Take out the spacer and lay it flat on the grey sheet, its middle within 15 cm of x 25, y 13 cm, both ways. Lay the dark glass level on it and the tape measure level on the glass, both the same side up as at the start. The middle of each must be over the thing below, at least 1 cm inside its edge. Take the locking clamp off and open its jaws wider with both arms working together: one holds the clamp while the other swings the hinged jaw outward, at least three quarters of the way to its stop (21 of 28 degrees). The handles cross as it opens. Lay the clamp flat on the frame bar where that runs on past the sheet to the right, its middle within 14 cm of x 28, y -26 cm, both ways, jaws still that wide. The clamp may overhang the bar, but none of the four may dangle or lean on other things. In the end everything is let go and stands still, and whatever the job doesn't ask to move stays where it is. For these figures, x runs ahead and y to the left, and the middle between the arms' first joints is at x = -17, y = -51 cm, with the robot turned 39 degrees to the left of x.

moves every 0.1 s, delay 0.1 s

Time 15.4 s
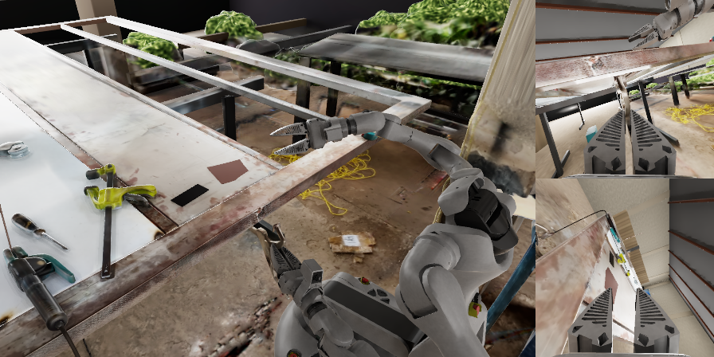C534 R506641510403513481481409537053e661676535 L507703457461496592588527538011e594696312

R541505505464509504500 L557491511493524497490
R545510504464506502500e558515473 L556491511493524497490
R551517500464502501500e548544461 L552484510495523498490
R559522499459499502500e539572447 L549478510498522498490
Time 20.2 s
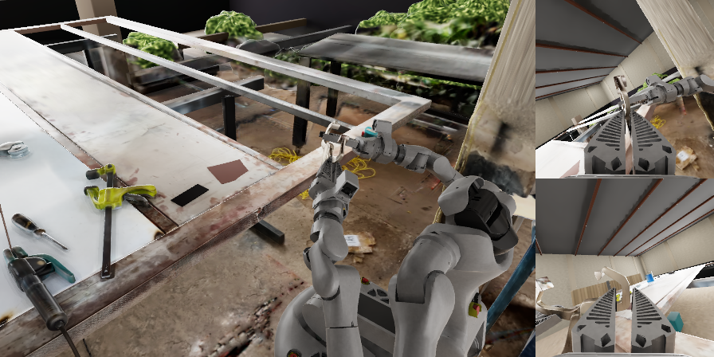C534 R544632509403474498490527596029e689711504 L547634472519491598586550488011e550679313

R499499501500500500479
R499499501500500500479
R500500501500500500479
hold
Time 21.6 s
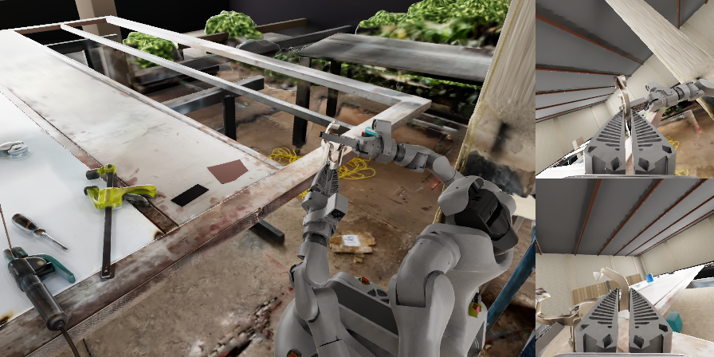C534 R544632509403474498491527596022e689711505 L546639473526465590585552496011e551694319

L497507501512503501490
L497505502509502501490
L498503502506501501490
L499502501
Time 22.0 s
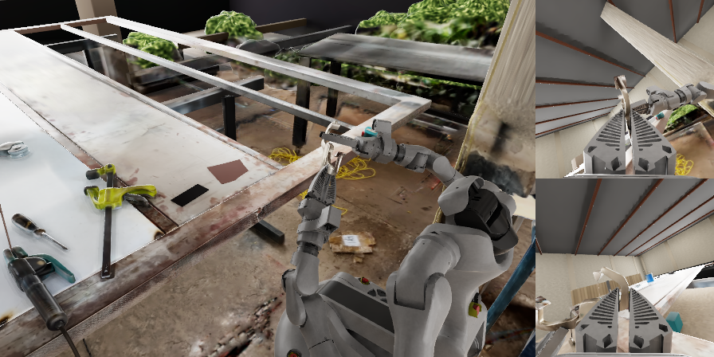C534 R544632509403474498490527596022e689711505 L545642473529453583585553500011e548703326

hold
hold
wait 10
R500500500500501500539
R500500500500501500539
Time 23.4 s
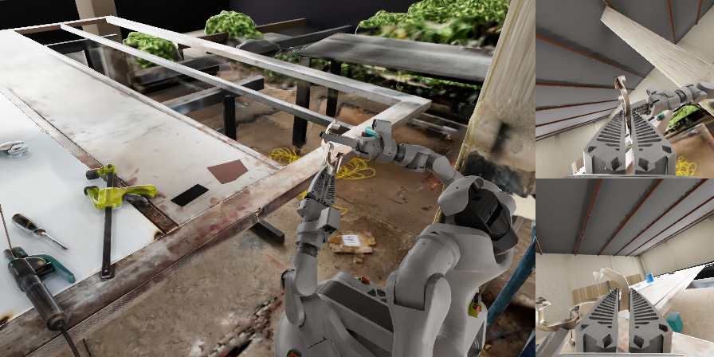C534 R544632509403474498491527596024e689711505 L545642473530451582585553501011e548704327

R500500500500500500533
R499502499500500500508
R503503500
R507504500
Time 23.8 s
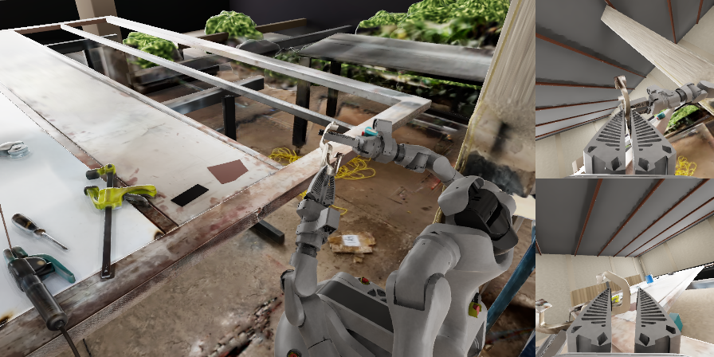C534 R544631509404473498491527596058e689711504 L545642474529452582585553501011e548704327

R515507500
R521511500501499499500
R527514509503500497540 L503497500500501502490
R531515517506501495540 L505496501500501505490
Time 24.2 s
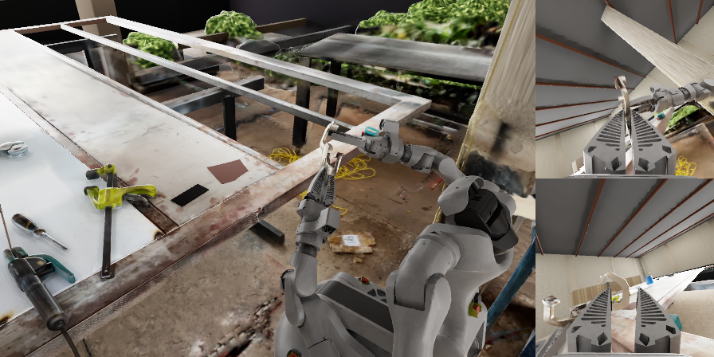C534 R551632510404473498491525597067e693713499 L545642474530451582585553501011e548704328

R530515531509501493524 L510493503500501511490
R528514540512501492505 L513491504500501515490
R525511551516502490500 L519486506500502521490
R522509555518502489500 L523483507500503525490
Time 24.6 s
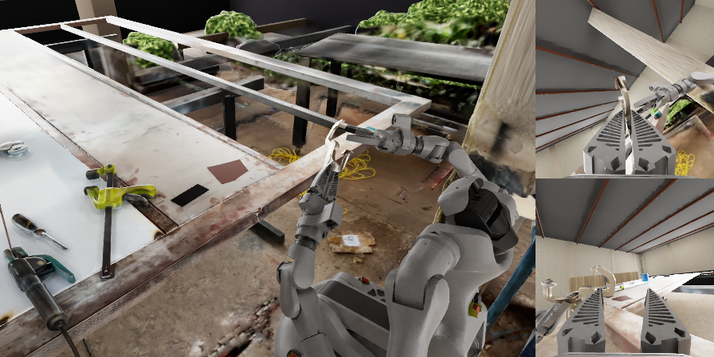C534 R564636523402482496494509599098e698710498 L550639475538457582575566499011e542701330

R524506555517503489500 L524481509500503529490
R527505553515503489500 L524482512499502531490
R533508547509504488500 L518489517499501531490
R537511543504505487500 L512496521499500529490
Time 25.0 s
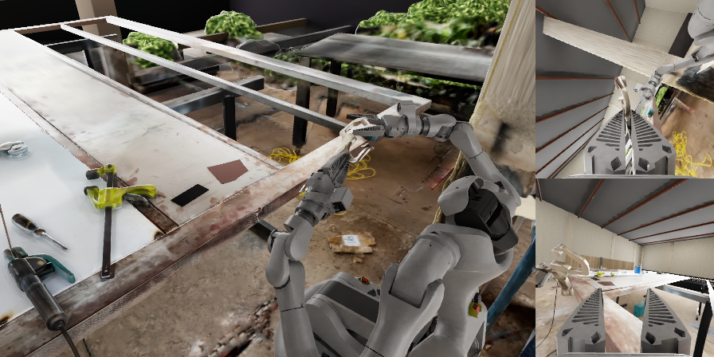C534 R575638544400497497498487599098e701699505 L560634479555476580545589496011e527691336

R542517537498507487500 L501504525499497526490
R547520533494508487500 L496509528499495524490
R548522529491508487500 L487518534498494521490
R547522528490508487500 L481521537498492519490
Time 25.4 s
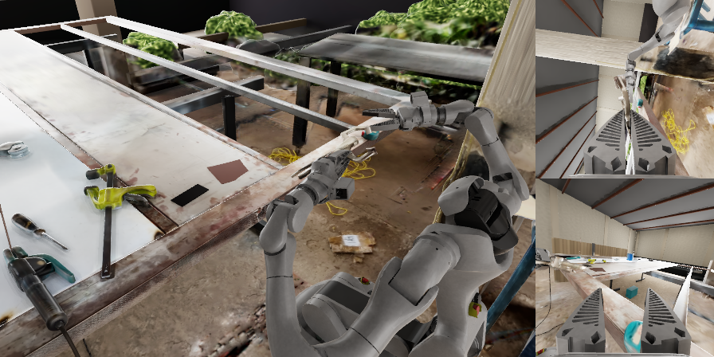C534 R593642558401514507505489599098e705690507 L562640490558498582512599493011e516677344

R540520523491507489500 L477521537499491518490
R533517518492505491500 L479520535499492516490
R522512512495503493500 L482517530500494513490
R513509508496503495500e510486495 L483515526500495511490e491505519
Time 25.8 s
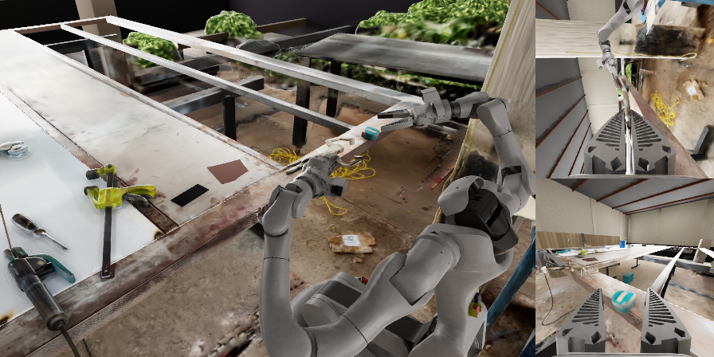C534 R609648567405528513513498599098e709683507 L555652504548514587489599490011e510672352

R505506504498502498500e510490493 L487512518500496507490
R501507502 L490509513500496505490
R500504500 L493507508500498502490
L496504504
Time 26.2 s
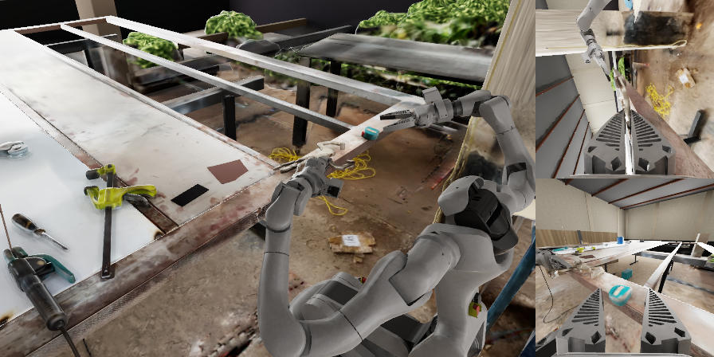C534 R611650568406531514515500599098e712679505 L552658510543519588479597489011e508673357

L496501502
Re506493496 L496502502
Re506493496 L495502501
R500504501 L496501501
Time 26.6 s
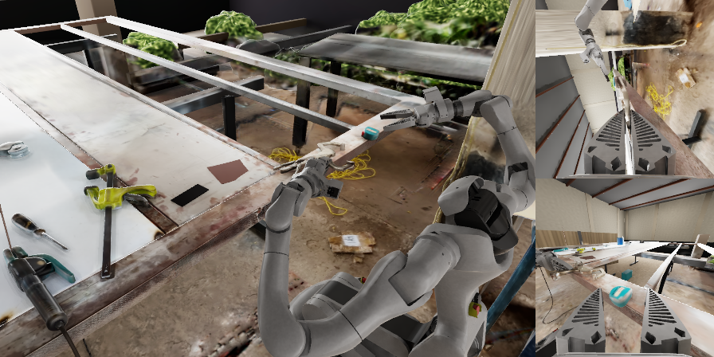C534 R611649568406531514515499599098e713679504 L552659511543519588479597489011e508674357

L495501501
L495501501
L495500501
L496500501
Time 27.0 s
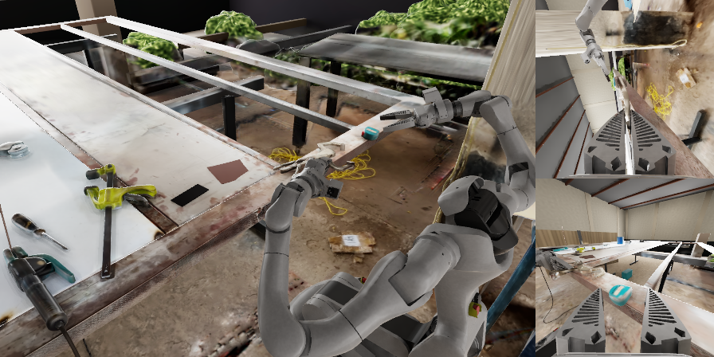C534 R611650568406531514515500599098e713678504 L552659511543519588479597489011e508674357

L497501501
L497501501
L498500501
hold
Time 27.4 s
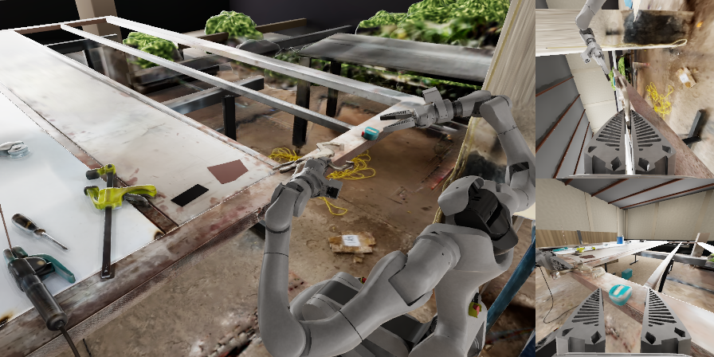C534 R611650568406531514515500599098e713678504 L551659511543519589480597489011e508674357

hold
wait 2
L500501500500500501520
L500501500500500500520
L501501500500500500518
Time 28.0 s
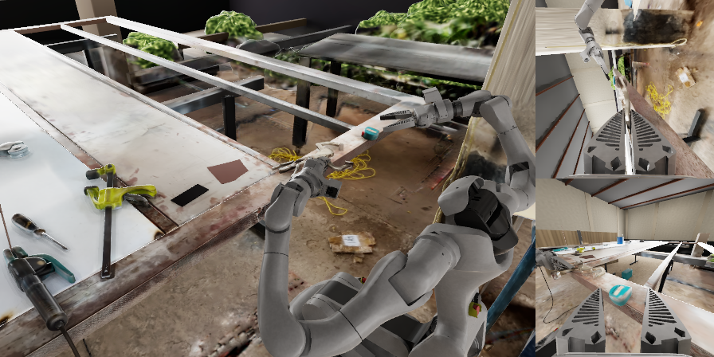C534 R611650568406531514515500599098e713678504 L551659511542519589479597489019e508674357

L501502499
L500503497
L499503494
L498503487
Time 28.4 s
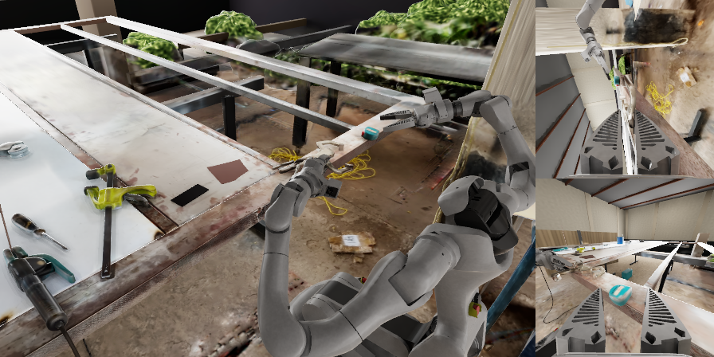C534 R611650568406531514515500599098e713678504 L550658511542518589480597489028e508674356

L497503482
L498503475
L497503471500501501500
L497500472501504504500e509502486
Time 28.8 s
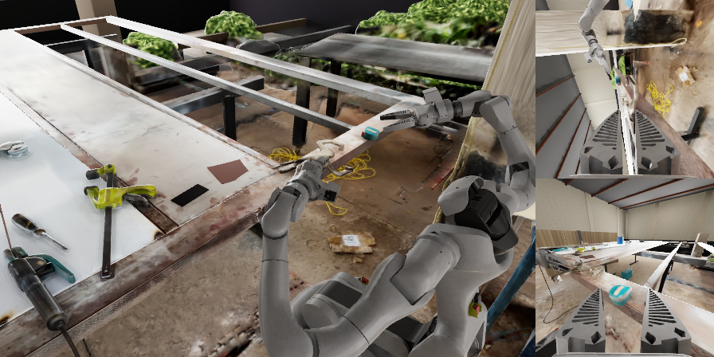C534 R611650568406531514515500599098e713678504 L548656503541518589479597491029e511671349

L497495475501507506500e502506498
L496478480505511511500
L495466484508514515500
L490458487508514518500
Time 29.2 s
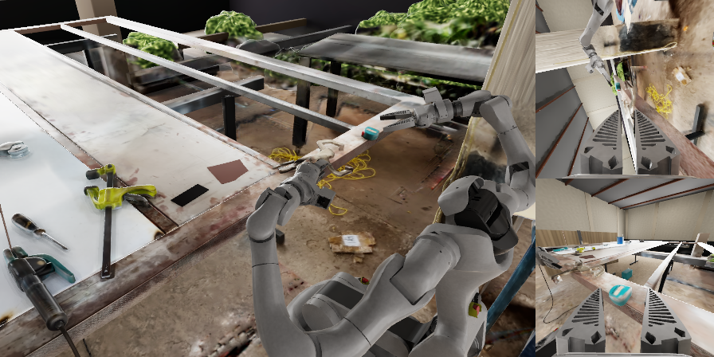C534 R611650568406531514515500599098e713678504 L546653494549520585468595496029e511670349

L487454489507512520500
L477460489502507520500
L468468489498502519500
L454480488492493517500
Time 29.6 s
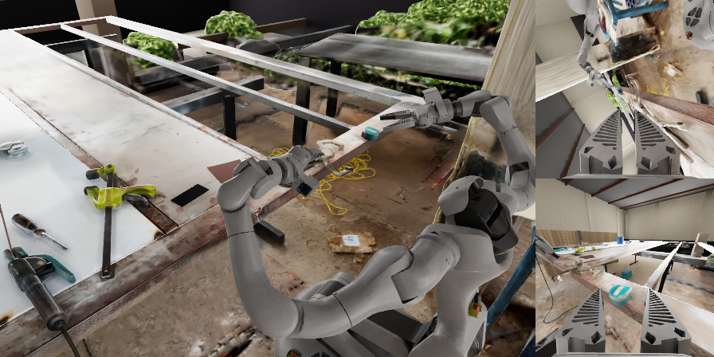C534 R611650568406531514515500599098e713678504 L538642490554531578447585504029e504658361

L447490487488488516500
L440497486486484516540
L438498487485483515540e513440490
L438497486485482515540
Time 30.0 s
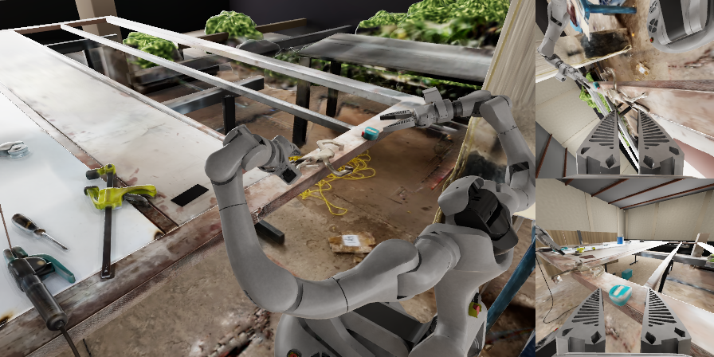C534 R611650568406531514515500599098e713678504 L517644487533556576432570478055e505640363

L432490483485480517540e525425492
L429486481484480518540e530423499
L426485481483479519529e533424510
L424485481482479520514e535427521
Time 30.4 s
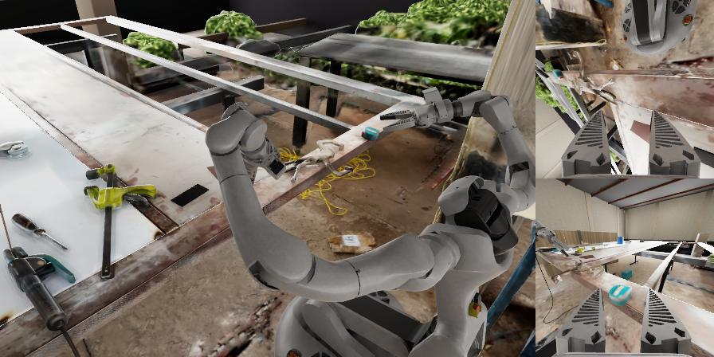C534 R611650568406531514515500599098e713678504 L494650482507576565431551448110e511617363

L424484482482479521505e536434531
L431483486483481520500e534447541
L440489490484483517500
L446499492485486514500
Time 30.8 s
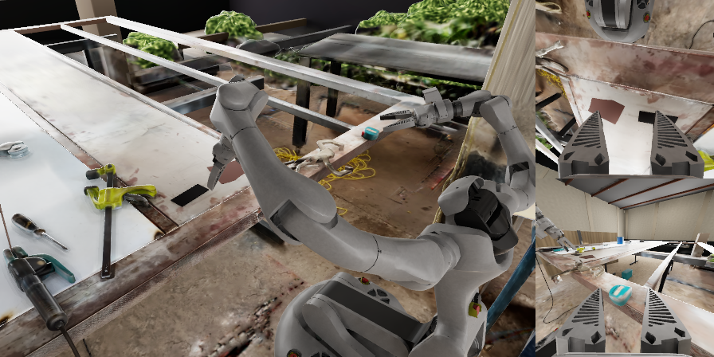C534 R611650568406531514515500599098e713678504 L464649475472587540442518421118e522596376

L448507491486489512500e511491547
L458513492492497510500
L467516494497503508500
L480518495501508504500
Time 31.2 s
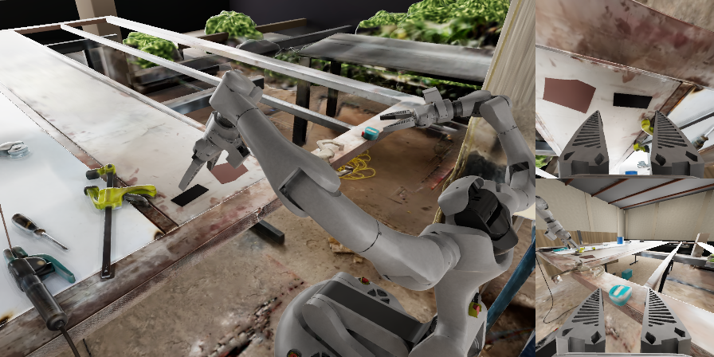C534 R611650568406531514515500599098e713678504 L444651471453585524451497413118e525593389

L489518496504511501500e492507474
L496514497504510500500e495505476
L500506497503507500500
L502504499502504500500
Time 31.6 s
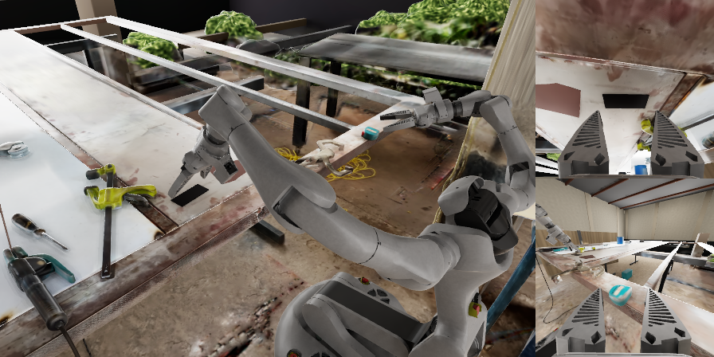C534 R611650568406531514515500599098e713678504 L439656470454582533441499419118e522595381

L502504499
L502502500
hold
hold
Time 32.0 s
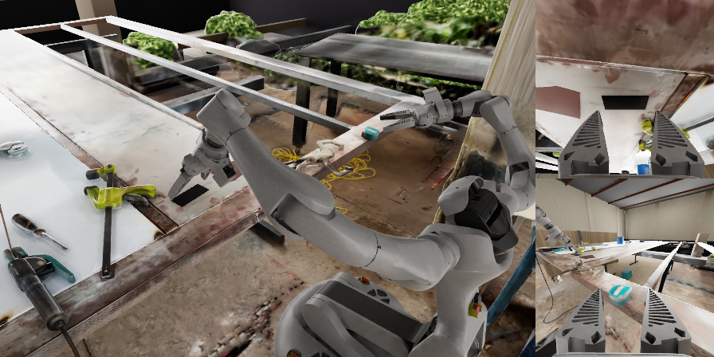C534 R611650568406531514515500599098e713678504 L439657470454582535439500421118e521596378

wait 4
L500502501
L500505502
L500508502
L499510503
L499510503
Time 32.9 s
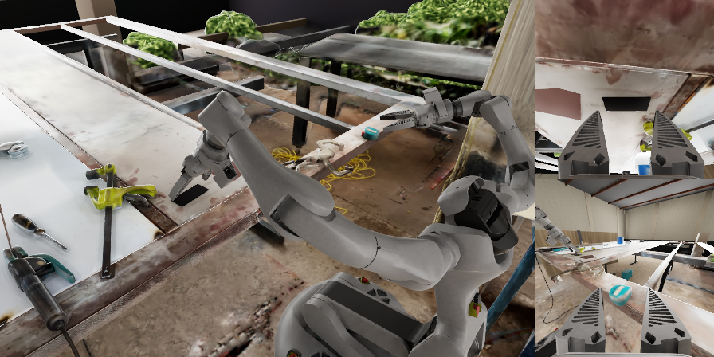C534 R611650568406531514515500599098e713678504 L439658471454582535439500421118e521597378

L499509503
L499507501
L499507501
L499505500
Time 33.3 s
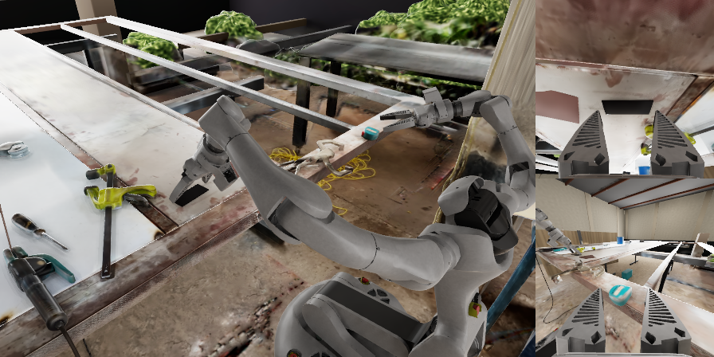C534 R611650568406531514515500599098e713678504 L439661471454582535439500421118e520598378

L500504500
L500503500500500500495
L499503500500500500495e503497502
L499502500500500499493e503496503
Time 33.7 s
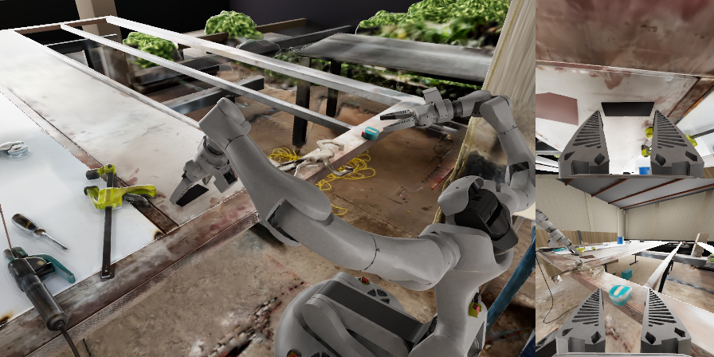C534 R611650568406531514515500599098e713678504 L439663471455582535438500421115e520598377

L499500500500500500493
L499501500500500500493
L500502500500500500493
L499502499499499500493
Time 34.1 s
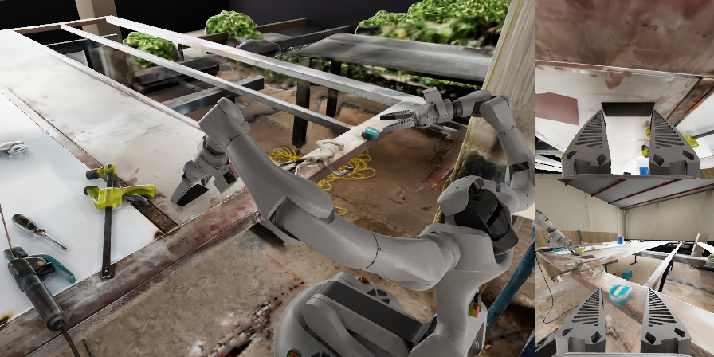C534 R611650568406531514515500599098e713678504 L439663472455582536438500421104e520598377

L499501499499499500493
L499501499500500500493
L499500498500500500495
L499499498500500500507
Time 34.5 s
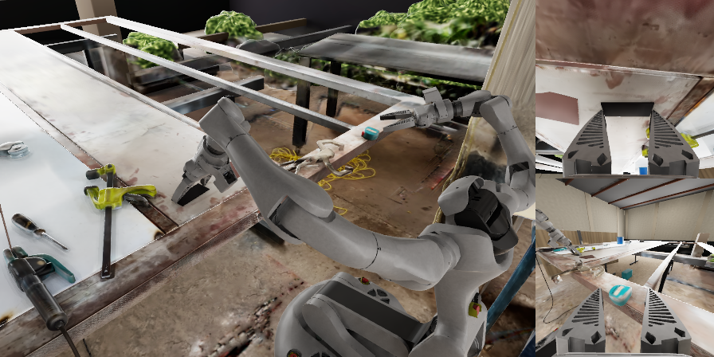C534 R611650568406531514515500599098e713678504 L439663472455582536438500421102e521597378

L499498499
L499498499e504495504
Le504495504
L500497500
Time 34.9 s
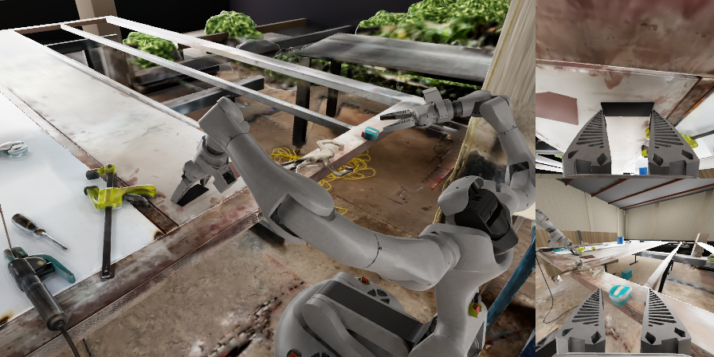C534 R611650568406531514515500599098e713678504 L439663472455582536438501421102e521597378

L500498500
hold
hold
R497503500500499500500 L500497500
R494505499500498500500 L501496500
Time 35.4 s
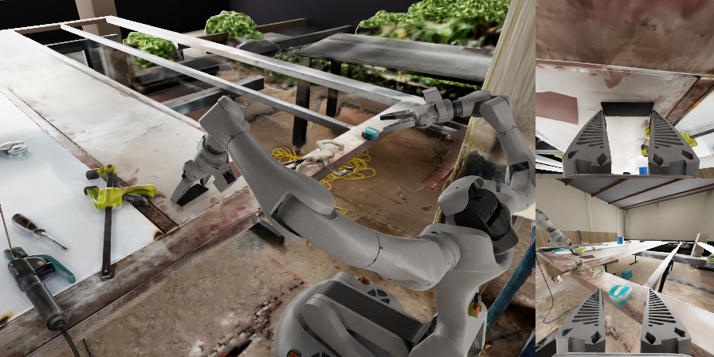C534 R611650568406531514515500599098e713678504 L439662471455582536438500421102e522596378

R488512498499497500500 L504495505
R482516496499495500500 L508494509500501500500
R479517497500495500500 L514493517499503500500
R478515497501496500500 L519492525500504500500
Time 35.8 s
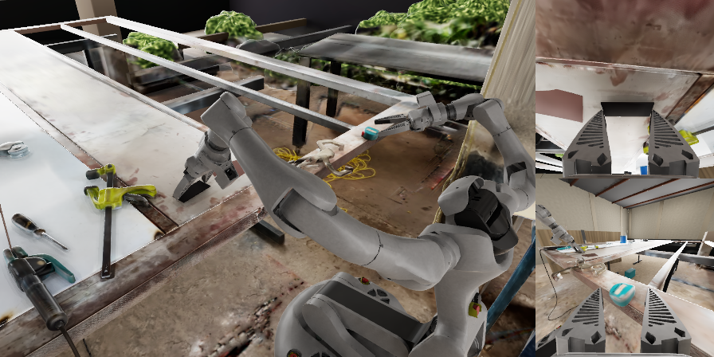C534 R606655567405531509510501599098e713679504 L441660474455582536438500422102e523595380

R481512498 L527495535500506500500
R484508498 L532499540500506500500
R489504498e501498500 L536501545500507500500
R492502498e501497500 L536501545499507500500
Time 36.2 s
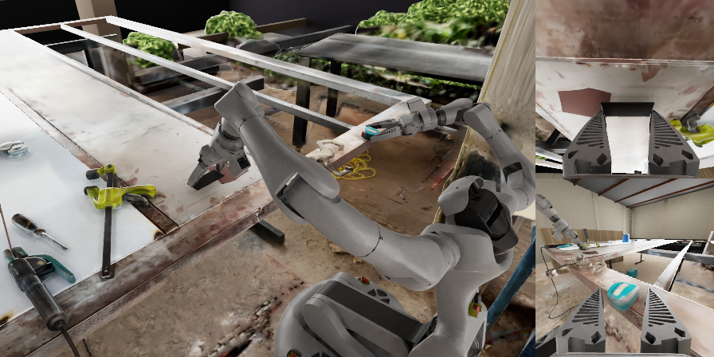C534 R599660567405531508508500600098e712681504 L451658487458582539432500427102e525593387

R496503498500499500460 L533504541499507500500
R498502498500499500460 L529505537500506500500
R499501498499499500460 L522507528500504499500
R499502499499500499474 L518508522500503499500
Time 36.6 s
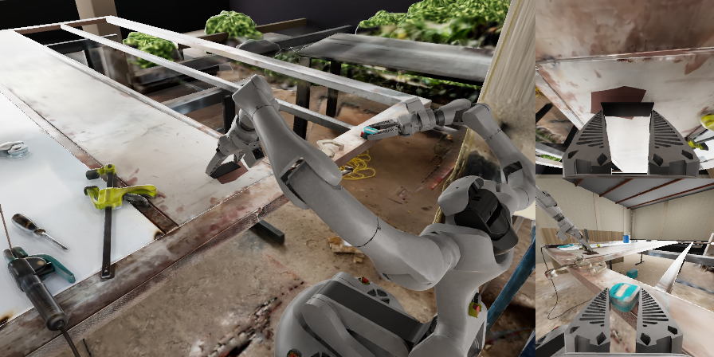C534 R598660567405531507507499600066e712680504 L463658502461582542426499433102e528592395

R499502499499500499474 L510507513
R499502499500500500474 L506507507
R500502499 L503505503
R500502499 L501503501
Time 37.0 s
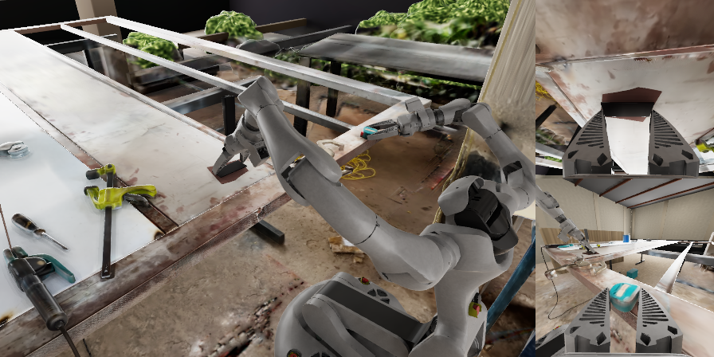C534 R598660567405531507507500600066e712680504 L467661506462582543425500434102e528592397

R500502499 L500502501
hold
R499502500
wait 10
R500499500 L501500500500501500518
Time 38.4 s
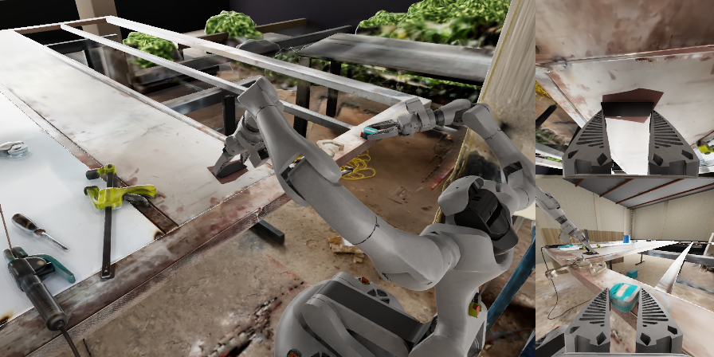C534 R598660567405530507507499600066e712680504 L467661507462582543425500434102e528592397

R500496500 L501500500500501500518
R499489500 L501498498500500500512
R499483499 L501495498
R492476496499499501490 L501488495
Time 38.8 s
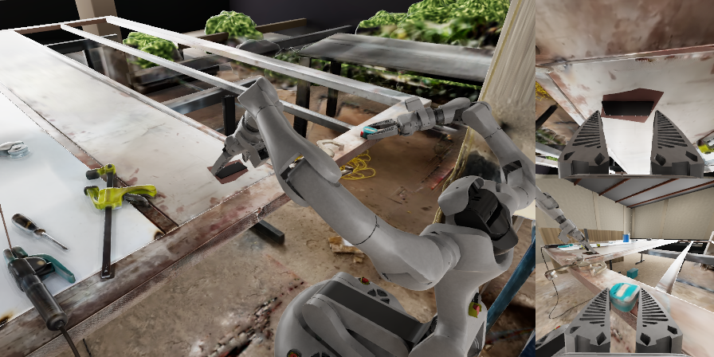C534 R598658567405531507508500600065e712679505 L467661507463582543424500435118e528592397

R485474495499498502490 L501484492
R475472493499498504490 L497479484
R468473490499497505490 L493477477
R458478486498496506490 L486478465
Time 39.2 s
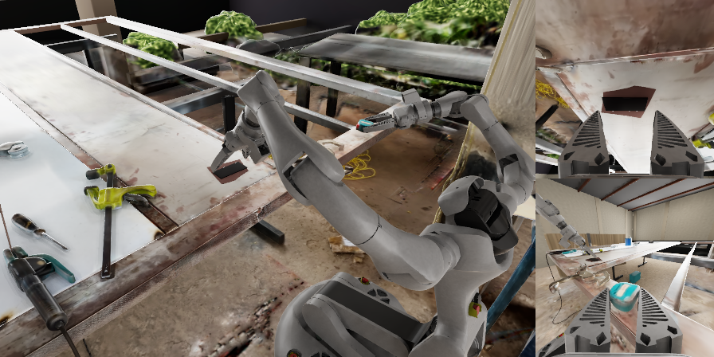C534 R590650564404528504505503600065e709674510 L467655503463582543424500435118e529591395

R451479484497496508490 L482479458
R446480482497495509490 L475481451
R443481479498495509490 L473483447
R441482479498495508490 L474484448
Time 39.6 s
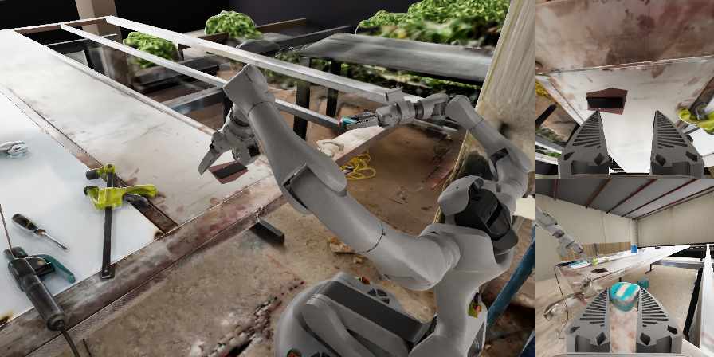C534 R570644558402519496498510600065e704671514 L459648486462582543424499435118e529590386

R441483478497494508490 L476485450
R441485479497494508490 L480488458
R441485480497495509490 L485481466e533476501
R435467475500494511490e462503533 L491480476e525483502
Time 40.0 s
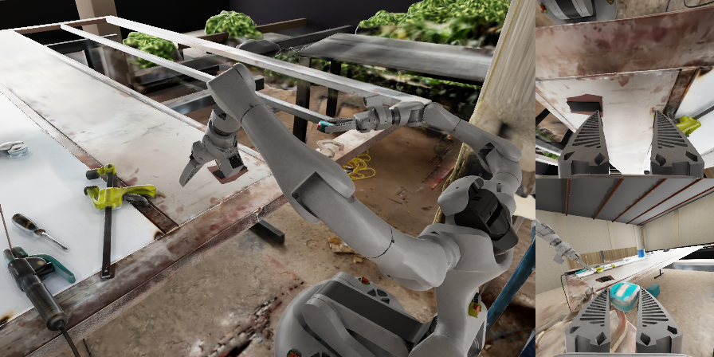C534 R550646551401512489491517598065e698669518 L450646468464583542425501434118e531588380

R424454467501493514490e438521541 L493482484
R413457461502491512490e414533544 L497488494
R401457450502489511490e393537544 L499496497
R389463433506485507490e376530543 L500498499e510494507
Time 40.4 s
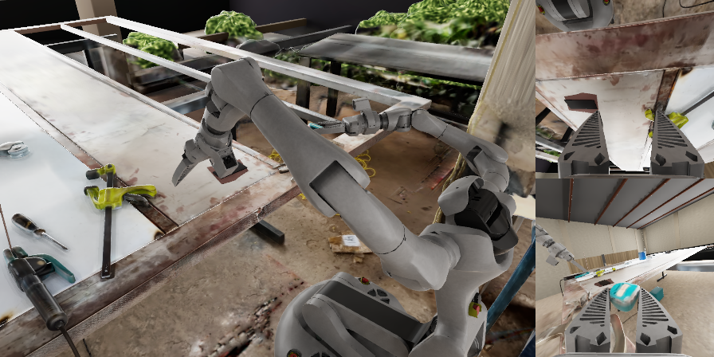C534 R540647551401506488489519598065e690675524 L447642463463582543424500435118e537584380

R379468415509482503490e365516539 Le512493509
R377472404513480499490e362498533 L501494502
R385477404515480496490e368483523 L501496501
R400480413516482495490e382471512
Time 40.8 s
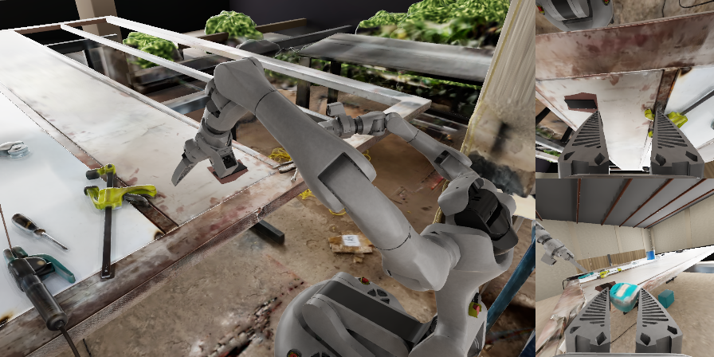C534 R513650539403507477478517596065e663684532 L447641463462582543424500434118e539582382

R421482431514486495490e405467501 Le508496508
R442487452510490496490 Le509495509
R449498464507493496490 L501495503
R455503469506494496490
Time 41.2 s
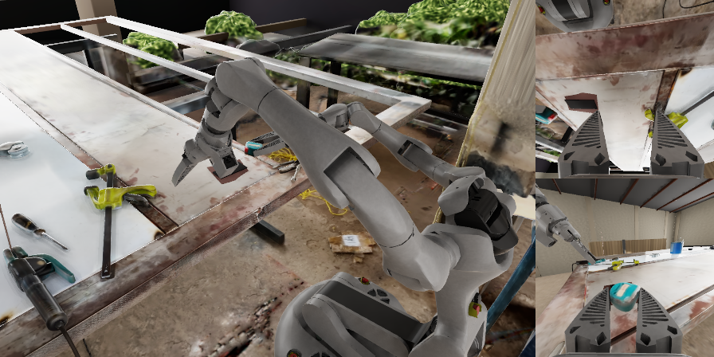C534 R483651515410521463463505593065e629674533 L447641463463582543424500435118e541581383

R460504472506494496490
R468504478505495497490
R474501482504496499490
R483501489503497500490
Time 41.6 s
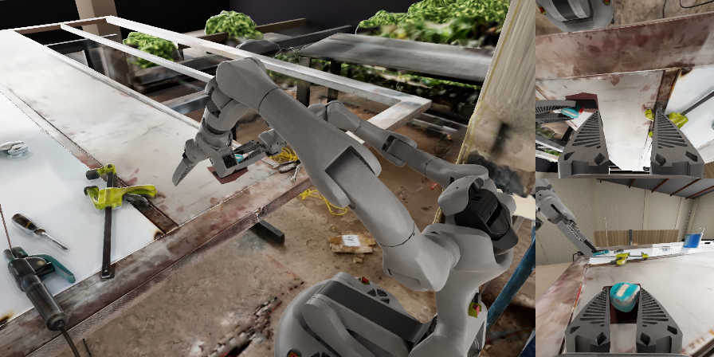C534 R468657505415530458456502590065e614667527 L448641463463582544424500435118e541581384

R489502494
R494500498e494503495
R498500500
hold
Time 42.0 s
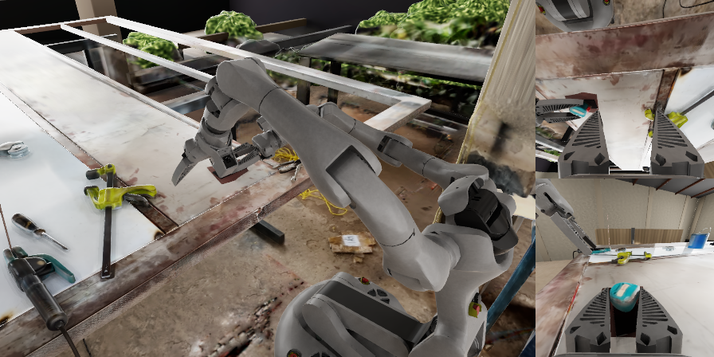C534 R464658503415531457455500589065e609666525 L447641463463582543424500435118e541581384

R500501500
hold
hold
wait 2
R500500501500500500535
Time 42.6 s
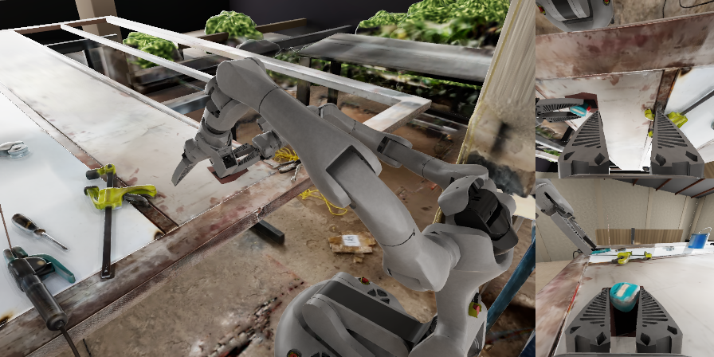C534 R464659503415531457454500589065e609667525 L447641463463582543424500434118e541581384

R500500501500500500535
R500500501500500500530
R500500501500500500507
R502497502
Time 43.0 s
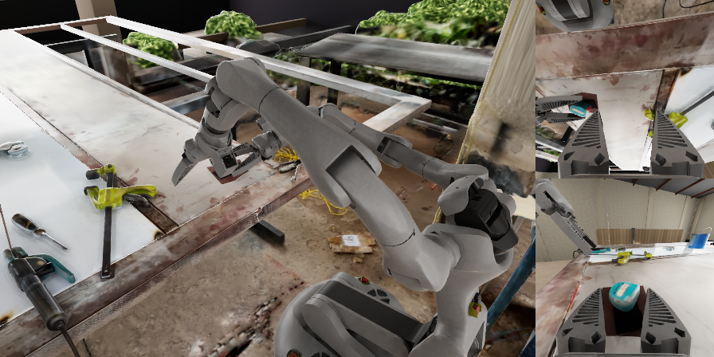C534 R465659503415531457454500589098e609667525 L447641463463582543424500434118e541581384

R504495503
R510490506
R515484507
R519478508
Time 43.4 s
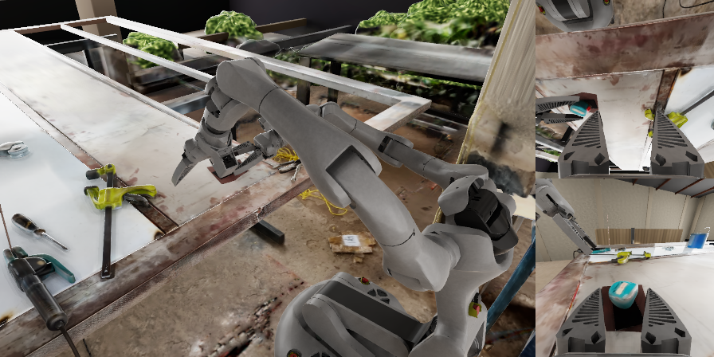C534 R467658504415531457454500589099e611667526 L447641463463582543424500434118e541581384

R522475510
R521477510
R518480509
R513485505
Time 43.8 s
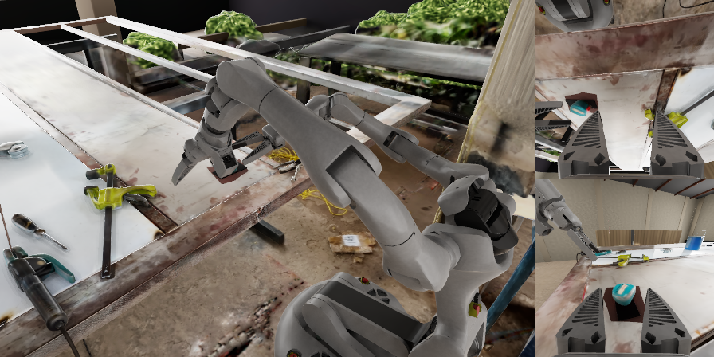C534 R474650508415531457454500589099e615664529 L447641463463582543424500434118e541581384

R509488503
R506493500
R503494499
R502496498
